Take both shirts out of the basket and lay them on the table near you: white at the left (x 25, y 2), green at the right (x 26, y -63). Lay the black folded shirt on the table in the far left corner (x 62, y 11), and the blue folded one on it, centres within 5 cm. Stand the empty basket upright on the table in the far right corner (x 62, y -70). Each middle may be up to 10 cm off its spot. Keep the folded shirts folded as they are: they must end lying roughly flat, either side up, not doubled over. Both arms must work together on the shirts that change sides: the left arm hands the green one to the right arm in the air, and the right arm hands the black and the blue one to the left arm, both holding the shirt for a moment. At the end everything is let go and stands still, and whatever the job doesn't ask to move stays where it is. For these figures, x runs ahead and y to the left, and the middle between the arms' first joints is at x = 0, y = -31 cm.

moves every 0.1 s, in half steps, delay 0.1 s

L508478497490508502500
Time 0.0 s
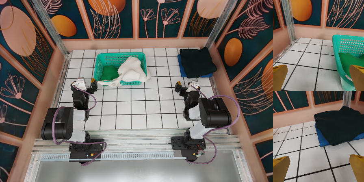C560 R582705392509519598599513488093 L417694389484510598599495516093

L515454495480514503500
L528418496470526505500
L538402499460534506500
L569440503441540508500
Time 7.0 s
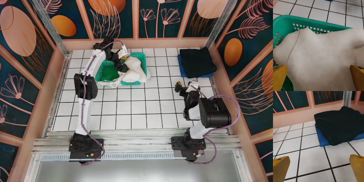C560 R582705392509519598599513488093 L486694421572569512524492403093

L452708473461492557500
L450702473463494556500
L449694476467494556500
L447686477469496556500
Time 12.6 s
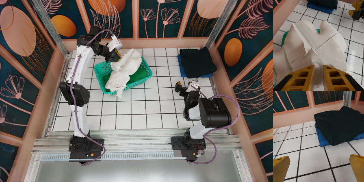C560 R582705392509519598599513488093 L476664408569568523537494407009

L488454490511492502492
L488452491511492502492
L488452491513492502492
L491456493513494502492
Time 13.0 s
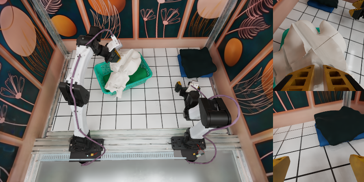C560 R582705392509519598599513488093 L475661407568569526539495408009

L494466496511496500492
L496486501506498500492
L499508509
L500514513
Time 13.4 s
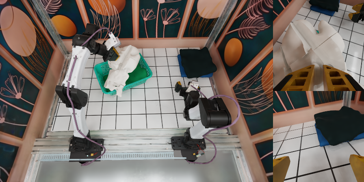C560 R582705392509519598599513488093 L474656406568568529540499409009

L500514513
L502512510
L501514508
L500514506
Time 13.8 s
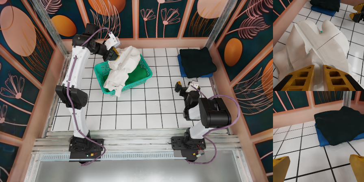C560 R582705392509519598599513488093 L474656407568567530541500409009

L499512504
L501506504
L501504504
L503504501
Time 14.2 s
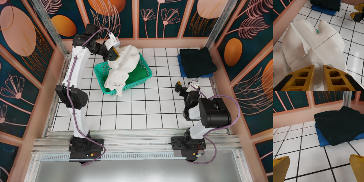C560 R582705392509519598599513488093 L474657407567567530541499409009

L503504501
L503504501
L503504501
hold
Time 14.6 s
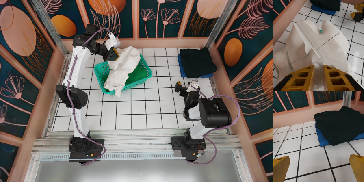C560 R582705392509519598599513488093 L474658407567568529541499409009

hold
L502496499
L502496499
L501496497
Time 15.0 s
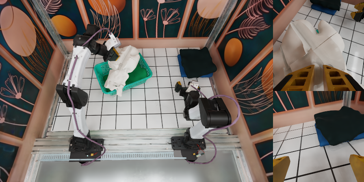C560 R582705392509519598599513488093 L474658407567568529541499409009

L501496497
L501496497
L501496497
L501496497
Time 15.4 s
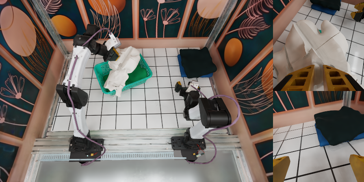C560 R582705392509519598599513488093 L474658407567568529541499409009

L501496497
L501496497
L501496497
L499496498
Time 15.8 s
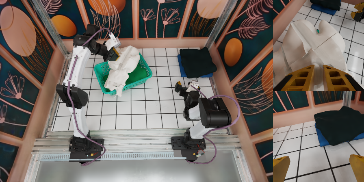C560 R582705392509519598599513488093 L474658407567568529541499409009

L499496498
L499496498
L501496497
L501496497
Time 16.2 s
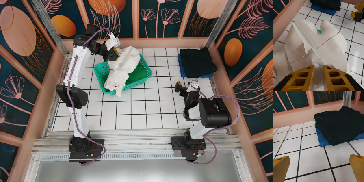C560 R582705392509519598599513488093 L474658407567568529541499409009

hold
hold
hold
hold
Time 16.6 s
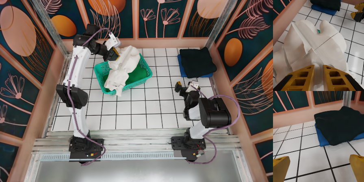C560 R582705392509519598599513488093 L474658407567568529541499409009

hold
hold
hold
hold
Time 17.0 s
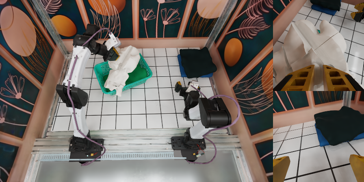C560 R582705392509519598599513488093 L474658407567568529541499409009

hold
hold
hold
hold
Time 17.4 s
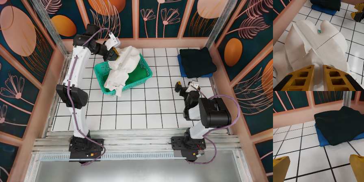C560 R582705392509519598599513488093 L474658407567568529541499409009

hold
hold
hold
hold
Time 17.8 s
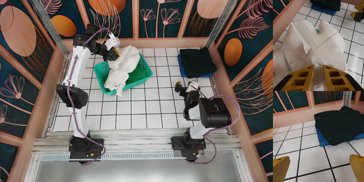C560 R582705392509519598599513488093 L474658407567568529541499409009

hold
hold
hold
hold
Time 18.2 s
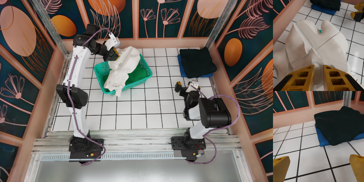C560 R582705392509519598599513488093 L474658407567568529541499409009

hold
hold
hold
hold
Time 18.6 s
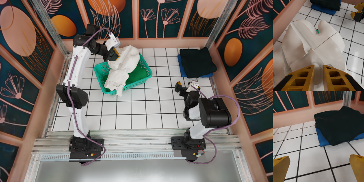C560 R582705392509519598599513488093 L474658407567568529541499409009

hold
hold
hold
hold
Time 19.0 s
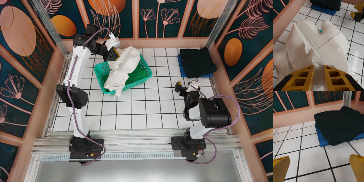C560 R582705392509519598599513488093 L474658407567568529541499409009

hold
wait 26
L476496487499494503492
L453492475497486503492
L418490455496476506492
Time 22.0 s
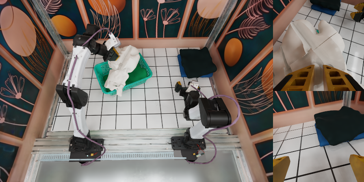C560 R582705392509519598599513488093 L473657406567568530542498409009

L394488447496466508492
L383492446496462508492
L382498451497460510492
L384510450495460510492
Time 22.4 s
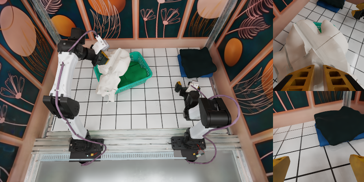C560 R582705392509519598599513488093 L454651392560568541557499418009

L386522448493460511492
L388530438491462510492
L391532433491466510492
L396538425490470508492
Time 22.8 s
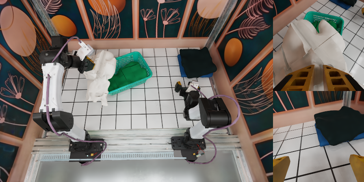C560 R582705392509519598599513488093 L439650383552569551570500429009

L402544416490474508492
L410550409487478505492
L417550405488482502492
L429564409489490500492
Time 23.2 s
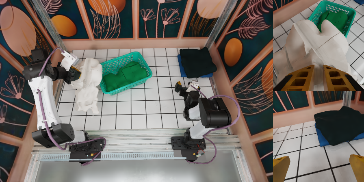C560 R582705392509519598599513488093 L420653367538571560582503444009

L438578410489496498492
L460604425486506497492
L476618440486512497492
L496630459486520497492
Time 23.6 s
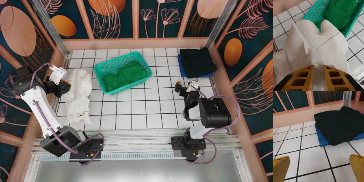C560 R582705392509519598599513488093 L412664356535574558585502447009

L503630473489522500492
L501624485494522502492
L498622490496518506492
L495612493498514505492
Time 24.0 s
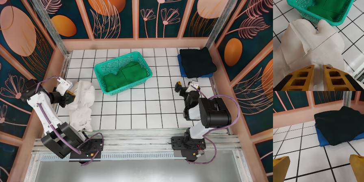C560 R582705392509519598599513488093 L413683352541576550579498438009

L494604496498510505491
L491592499497506503491
L491586499
L492566496
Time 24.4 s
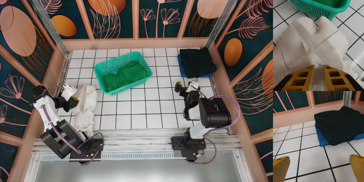C560 R582705392509519598599513488093 L413695352541576550576502435009

L495548493493500498491
L497536492490498497540
L500534489490498495540
L503534486487498494540
